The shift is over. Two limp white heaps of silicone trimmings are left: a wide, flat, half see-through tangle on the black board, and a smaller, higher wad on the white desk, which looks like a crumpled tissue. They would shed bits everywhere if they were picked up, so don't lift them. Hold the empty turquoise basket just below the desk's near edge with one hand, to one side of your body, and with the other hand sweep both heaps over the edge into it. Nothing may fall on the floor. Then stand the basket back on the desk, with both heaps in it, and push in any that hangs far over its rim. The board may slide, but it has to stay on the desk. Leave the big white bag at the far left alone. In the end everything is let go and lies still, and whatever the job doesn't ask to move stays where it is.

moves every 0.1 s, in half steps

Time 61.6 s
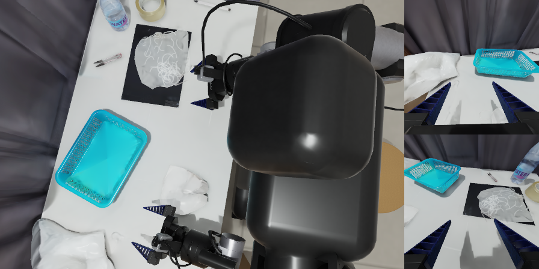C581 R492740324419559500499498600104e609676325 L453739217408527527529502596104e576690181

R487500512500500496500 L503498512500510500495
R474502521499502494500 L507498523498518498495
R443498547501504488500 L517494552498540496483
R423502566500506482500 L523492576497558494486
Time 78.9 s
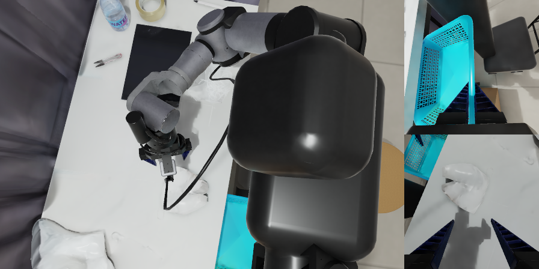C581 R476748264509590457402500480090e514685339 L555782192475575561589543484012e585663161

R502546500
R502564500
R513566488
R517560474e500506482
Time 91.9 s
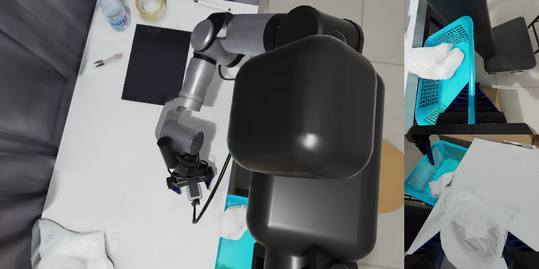C581 R496764237518579441404501473085e511685333 L555782192475575561589543483012e585663161

R534502399483480494500
R545502404483480494500
R560502414487482494500
R569502425489486493500
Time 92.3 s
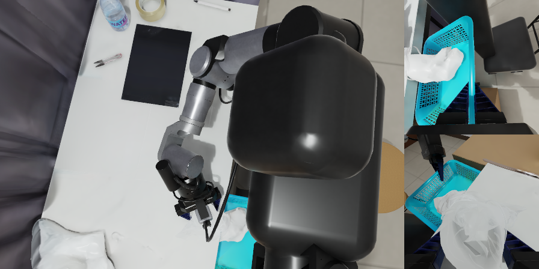C581 R506764218529571436408501460085e511689319 L555782192475575561589543483012e585663161

R577500440493488495500e501504460
R581500452496490497500e498500468
R580500460498490500500
R580498460498490500500
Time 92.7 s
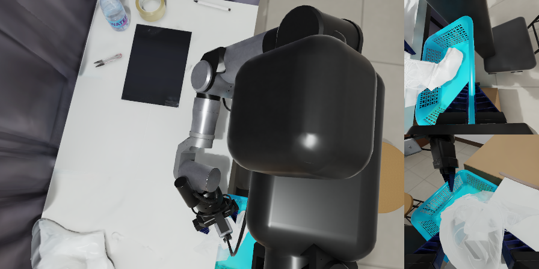C581 R521765209534569436411501454085e512690312 L555782192475575561589543483012e585663161

R568496465498494498506
R557498473500498498506
R538500483500500500506
R529496488e495496493
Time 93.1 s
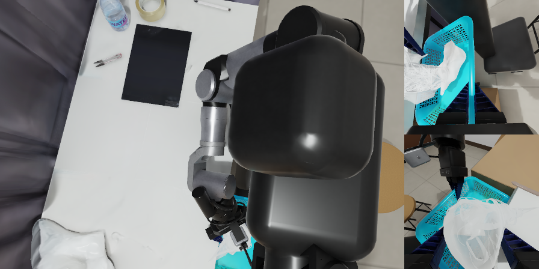C581 R531764204535569436412502453092e514691309 L555782192475575561589543483012e585663161

R514498496e492494497
R506498499
hold
hold
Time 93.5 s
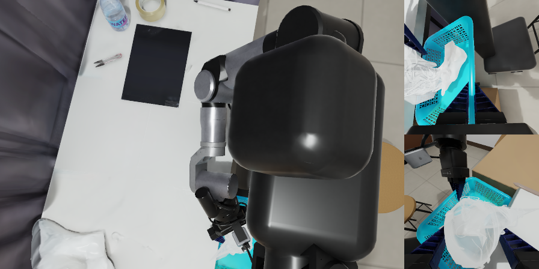C581 R532764204535569437412502453092e514691309 L555782192475575561589543483012e585663161

hold
hold
hold
hold
